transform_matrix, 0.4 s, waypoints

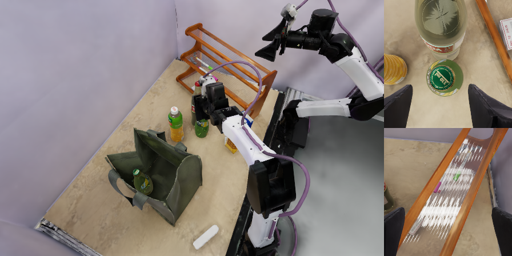R 244 -328 398, 99 -2 -17, 0 -99 11, 90. L 370 -76 200, 56 -57 -60, -72 -70 0, 58. Camera 177 438 874, 25 -50 -83, -90 -44 0
right matrix: 0.170 -0.001 0.985 0.244 0.107 -0.994 -0.019 -0.328 0.980 0.109 -0.169 0.398; gripper: 0.090
left matrix: 0.416 -0.715 0.562 0.370 -0.429 -0.699 -0.572 -0.076 0.802 -0.003 -0.598 0.200; gripper: 0.058

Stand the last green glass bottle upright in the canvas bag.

right matrix: 0.169 -0.001 0.986 0.244 0.106 -0.994 -0.019 -0.328 0.980 0.108 -0.168 0.398
left matrix: 0.414 -0.716 0.562 0.386 -0.427 -0.698 -0.575 -0.095 0.804 -0.002 -0.594 0.169
